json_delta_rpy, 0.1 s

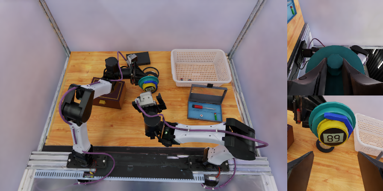R 251 -12 252, 100 9 -2, 9 -96 28, 76. L 360 1 241, 4 -100 0, 2 0 100, 24. Camera -167 0 976, 50 3 -86, 2 -100 -2

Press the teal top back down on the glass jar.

{"right": {"grip": 0.90}, "left": {"grip": 0.00}}
